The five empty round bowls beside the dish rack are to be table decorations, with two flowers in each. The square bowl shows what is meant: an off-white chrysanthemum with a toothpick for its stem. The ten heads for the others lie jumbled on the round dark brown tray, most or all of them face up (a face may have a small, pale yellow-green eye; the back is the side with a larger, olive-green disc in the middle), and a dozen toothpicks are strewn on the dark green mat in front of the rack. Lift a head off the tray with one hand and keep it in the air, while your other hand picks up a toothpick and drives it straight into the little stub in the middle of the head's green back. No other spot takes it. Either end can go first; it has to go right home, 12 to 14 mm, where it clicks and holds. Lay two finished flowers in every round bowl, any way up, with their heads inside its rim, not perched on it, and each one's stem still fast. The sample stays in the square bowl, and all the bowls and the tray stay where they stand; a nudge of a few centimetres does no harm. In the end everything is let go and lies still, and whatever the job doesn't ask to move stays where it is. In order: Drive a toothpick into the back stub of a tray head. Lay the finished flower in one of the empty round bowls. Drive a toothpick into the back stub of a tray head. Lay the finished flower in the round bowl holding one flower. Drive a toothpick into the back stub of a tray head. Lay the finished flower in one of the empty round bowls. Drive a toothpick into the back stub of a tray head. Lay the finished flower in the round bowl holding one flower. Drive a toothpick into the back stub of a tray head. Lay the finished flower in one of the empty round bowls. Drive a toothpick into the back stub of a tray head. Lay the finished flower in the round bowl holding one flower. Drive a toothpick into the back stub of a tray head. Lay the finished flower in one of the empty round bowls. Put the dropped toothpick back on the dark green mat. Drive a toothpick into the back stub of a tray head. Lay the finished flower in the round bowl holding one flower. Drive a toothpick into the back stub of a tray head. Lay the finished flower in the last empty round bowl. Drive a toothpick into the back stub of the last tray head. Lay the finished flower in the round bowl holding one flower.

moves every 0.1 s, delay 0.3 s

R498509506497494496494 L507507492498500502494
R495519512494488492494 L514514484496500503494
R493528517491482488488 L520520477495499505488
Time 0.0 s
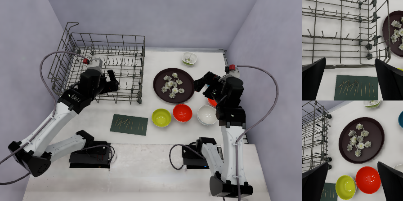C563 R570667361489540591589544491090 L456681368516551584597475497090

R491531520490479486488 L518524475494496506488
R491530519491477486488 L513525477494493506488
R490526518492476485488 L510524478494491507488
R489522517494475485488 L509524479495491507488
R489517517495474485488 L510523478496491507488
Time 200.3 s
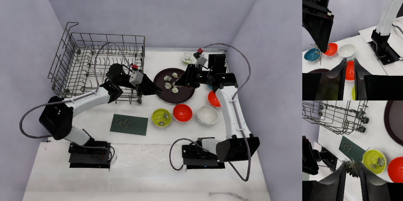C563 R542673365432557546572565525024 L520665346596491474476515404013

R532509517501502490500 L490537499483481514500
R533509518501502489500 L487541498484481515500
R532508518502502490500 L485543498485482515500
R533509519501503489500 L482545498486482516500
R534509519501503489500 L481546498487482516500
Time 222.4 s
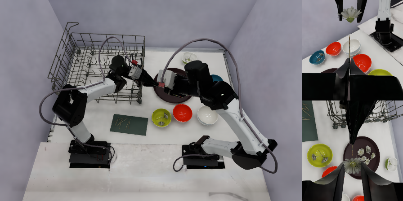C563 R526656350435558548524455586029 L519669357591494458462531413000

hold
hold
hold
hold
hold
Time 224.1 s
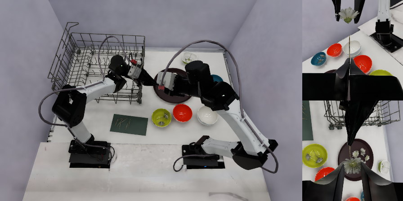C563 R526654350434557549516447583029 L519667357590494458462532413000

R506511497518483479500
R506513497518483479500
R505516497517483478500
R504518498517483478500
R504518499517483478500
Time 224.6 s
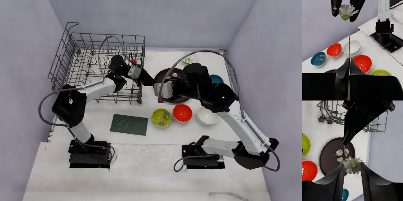C563 R525653350434557549491429570029 L519667357590494458461532413000

R504518499518483478500
R503516499518483478500
R502514499513487483500
R502511500509491488500
R502510500505495492500
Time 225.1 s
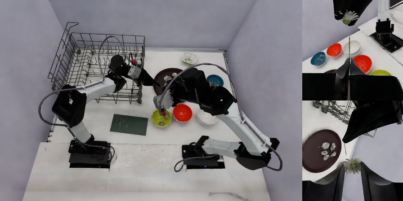C563 R525656350437561549463422550029 L519667357590494458461532413000

R502511499502497494500
R502510499501498496500
R502510498501498496500
R502509498500499497500
R501504499
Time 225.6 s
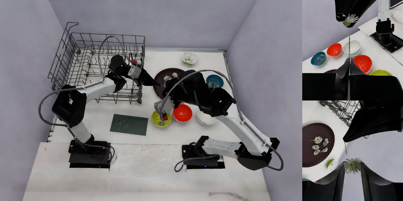C563 R525657350439562550452421539029 L519667357590494458462532413000

hold
hold
hold
R499499500498496502500
R498498500496493505500
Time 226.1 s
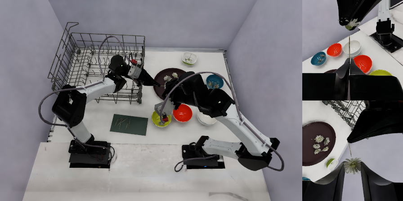C563 R526659350440563549450423538029 L519667357590494458462532413000

R498498500496493505500
R497498498497494504500
R494497495498494503500
R495497495499495502500
R497498496499497502500
R497498497499498502500
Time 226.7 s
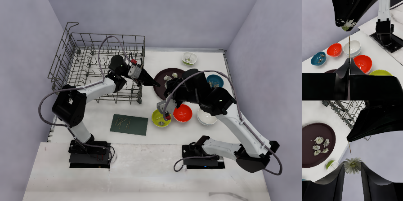C563 R526659351438563546450422538029 L519667357590494458462532413000

R498498498
R499498498
R500498499
R500498500
R501498500
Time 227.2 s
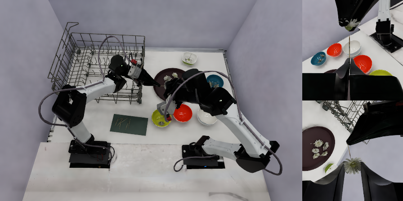C563 R525659350435562544450422537029 L519667357590494458462532413000

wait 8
R500500501
R499502502499500499500
R498504503
R497505504498500498500
R496508504497500497500
R495510505497500497500
R496511504497500497500
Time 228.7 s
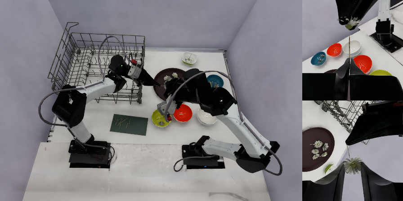C563 R525658350435562544451421537029 L519667357590494458462532413000

R497511503497500497500
R496512504497500497500
R496513505496500496500
R496512504497500497500
R497510503497500497500
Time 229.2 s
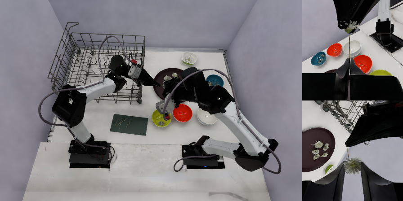C563 R524659351435563543450423538029 L519667357590494458462532413000

R499507501
R499507501
R499507501
R499507501
R499507501
R500507500
R500507500
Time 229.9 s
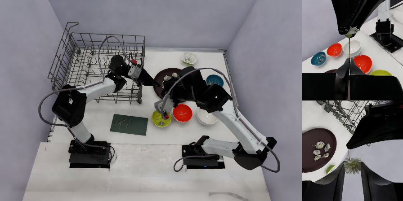C563 R523660352436565542449424540029 L519667357590494458462532413000

R500506499
R500505499
R501505499
R501505498
R502504498
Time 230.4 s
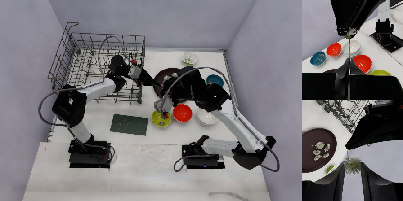C563 R523661352437565542448424540029 L519668357590494458462531413000

R502504498
R502504498
R502504498
R502504498
R502504498
R502504498
R502504498
R502504498
R502504498
R502504498
R502503498
R500501499500500499490
R499499501
R498497502
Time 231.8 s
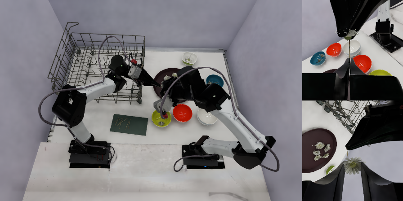C563 R523661353437565542448424540029 L519668357590494458462531413000

R498495503501501500490
R499493502
R500491501
R502490499
R502488499
R503486498
R504485497
R503485497
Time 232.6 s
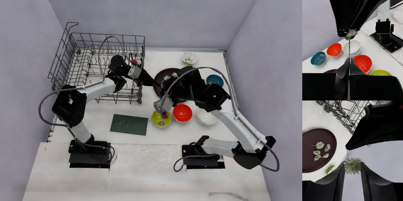C563 R523661352437565542448424540029 L519668357590494458462532413000

R500478500504500503490
R496472504507500506490
R494472506508500506490 L500502501
R492472508509500507490 L500502500
R490470510509500508490
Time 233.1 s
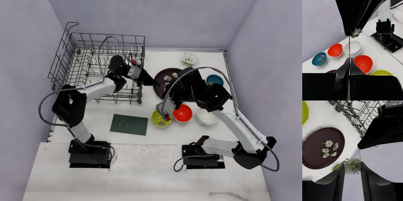C563 R526663349441572537444431545029 L519667357590493458462533414000

R489469510510500509490
R489469511510500509490 L500502500
R489471511510500509490
R490477510508500507490
R492484508506500505490
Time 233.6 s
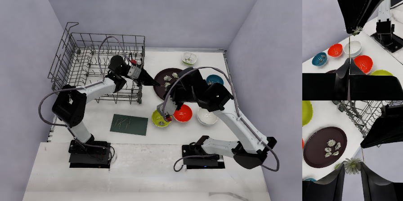C563 R527663348442573537443431545029 L519667357590493458462533414000

R495490506504500504490
R497496504
R498499502
R500502501
R501504500
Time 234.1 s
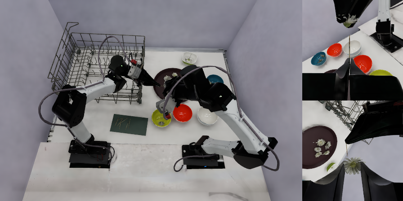C563 R525656350437566542448425540029 L519667357590494458462532413000

R501504499
R501504499
R501504498
R501504499
R501504498
R501504499
R501504498
R500503498
R500502498
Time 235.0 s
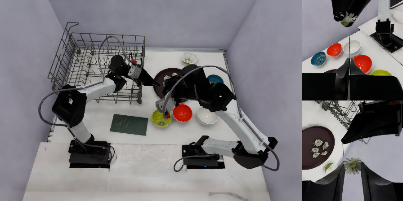C563 R524655351437564543449423539029 L519668357590494458462532413000

hold
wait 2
R502502498500498502505
R504504497500496504500
R504505496500494506500
R501500498502494507500
